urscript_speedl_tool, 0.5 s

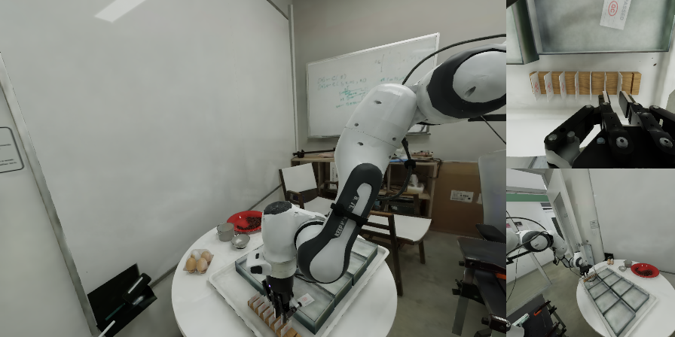R 32 557 462, -3 100 0, 64 2 -77, 21. Camera 628, -2 24 97, 100 9 0

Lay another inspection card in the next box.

speedl(in_tool([0.000, 0.001, 0.017, 0.00, 0.00, 0.00]), a=5)
rq_move(194)
